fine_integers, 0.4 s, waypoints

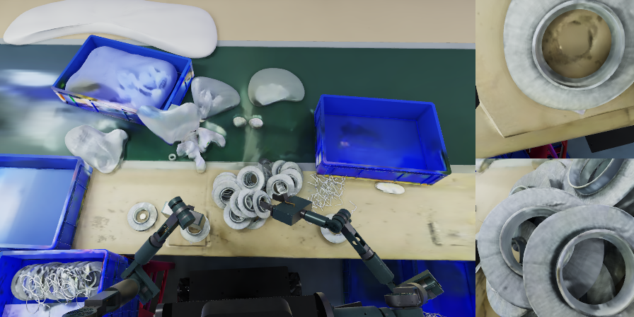R 436 -132 127, 51 72 -47, 48 -69 -54, 80. L 368 201 91, 1 0 -100, -37 -93 0, 80. Camera 77 13 1282, 43 -2 -90, -5 -100 0
43585,-13198,12667,-21696,-3141,-9165,8000,36762,20056,9076,-30818,5981,-88,8000

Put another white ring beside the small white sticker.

42913,-16491,9559,-21407,-857,-9301,8000,36510,18435,6526,-30608,7250,-248,7998
